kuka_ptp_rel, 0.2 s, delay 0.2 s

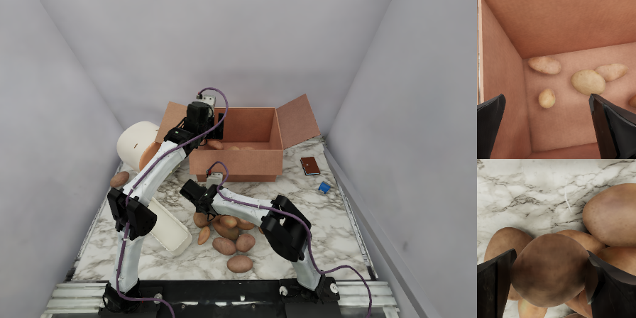R joints 55 117 89 -42 29 55, 305 30 75, 57 -2 -82, -9 -99 -4, 69. L joints -31 130 136 -33 -18 -8, 563 34 279, 89 -16 -42, -19 -98 -3, 89. Camera -59 -59 851, 62 -3 -78, -5 -100 0

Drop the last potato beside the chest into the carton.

R: PTP_REL {A1 -0.44, A2 -0.69, A3 4.95, A4 -4.63, A5 -0.48, A6 -0.73}
R: GRIP(27.8)
L: PTP_REL {A1 1.51, A2 -2.81, A3 -2.44, A4 -0.72, A5 1.69, A6 1.78}
L: GRIP(92.2)
